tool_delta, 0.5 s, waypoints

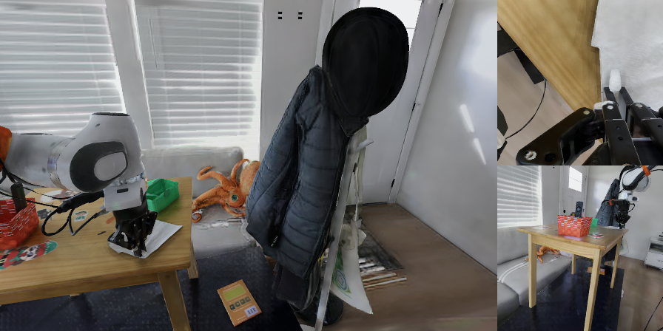R -274 442 478, 0 100 -1, 40 1 92, 9. Camera 463, 0 39 92, 100 -1 0

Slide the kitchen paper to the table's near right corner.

R500502499500500500519
